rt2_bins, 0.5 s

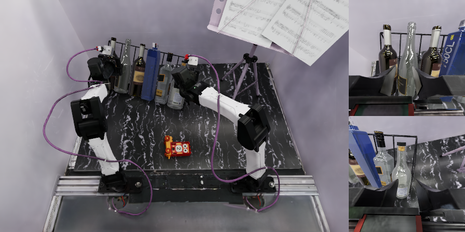R 459 -4 201, 90 -5 -44, -12 -99 -12, 53. L 593 361 192, 96 -21 -18, -22 -97 -5, 50. Camera -180 33 944, 51 2 -86, 0 -100 -2

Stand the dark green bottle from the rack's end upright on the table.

0 140 136 121 126 125 125 97 157 142 117 133 124 133 109
